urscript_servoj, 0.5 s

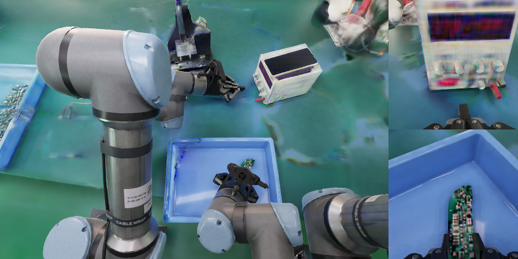R joints 8 -82 -152 -54 60 124, 239 -81 31, 53 -21 -82, -37 -93 0, 32. L joints -91 -136 -116 17 34 50, 586 -62 38, 30 -84 -45, -94 -34 0, 1. Camera 85 -9 764, 39 13 -91, 15 -99 -7
servoj([0.1346, -1.4309, -2.6590, -0.9474, 1.0517, 2.1617]) # right
rq_move(162) # right
servoj([-1.5860, -2.3767, -2.0294, 0.3010, 0.5853, 0.8714]) # left
rq_move(253) # left

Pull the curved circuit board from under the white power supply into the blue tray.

servoj([0.1364, -1.4589, -2.6716, -0.9072, 1.0523, 2.1636]) # right
rq_move(127) # right
servoj([-1.5865, -2.3767, -2.0291, 0.3018, 0.5853, 0.8714]) # left
rq_move(255) # left
